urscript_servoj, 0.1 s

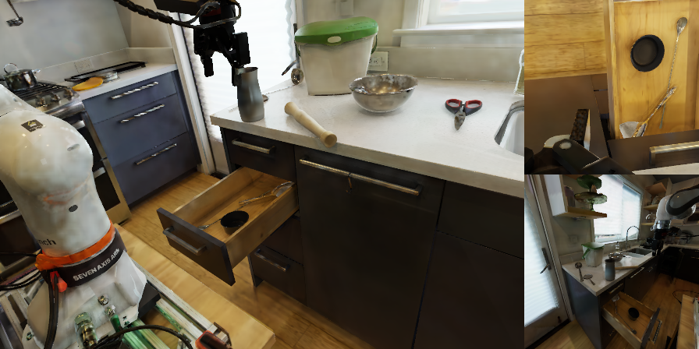R joints 0 -31 -7 -139 4 106 -5, 375 -26 209, -4 13 -99, 6 99 13, 88. Camera -84 -563 374, 61 61 -51, 65 -75 -13
servoj([-0.0034, -0.5409, -0.1268, -2.4315, 0.0653, 1.8505, -0.0789])
rq_move(0)

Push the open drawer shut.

servoj([0.0065, -0.5505, -0.1159, -2.4549, 0.0597, 1.8645, -0.0897])
rq_move(14)
